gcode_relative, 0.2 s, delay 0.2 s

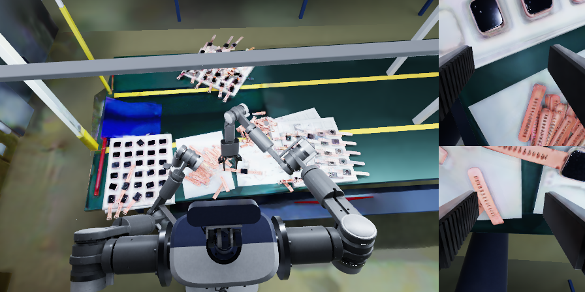R 448 -67 87, -31 -2 -95, 7 -100 -1, 54. L 410 234 111, 9 28 -96, 96 -28 1, 60. Camera -88 11 1314, 48 -2 -88, -5 -100 0

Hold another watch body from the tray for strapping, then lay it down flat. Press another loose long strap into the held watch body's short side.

T1 G91 G1 X-0.3 Y11.4 Z-3.8 A0.3 B0.1 C4.1 S56.0
T2 G91 G1 X-2.0 Y9.5 Z-2.4 A-0.4 B0.4 C4.2 S61.3
